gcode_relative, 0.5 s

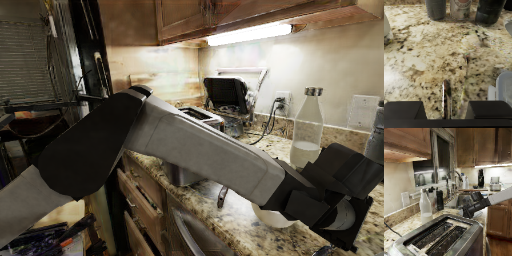R 574 -306 12, 85 -8 -53, -10 -100 0, 13. Camera 171 -364 341, 58 76 -30, 79 -61 -3

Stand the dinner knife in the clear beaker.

G91 G1 X-66.7 Y21.1 Z-6.7 A0.4 B0.5 C-13.4 S6.4
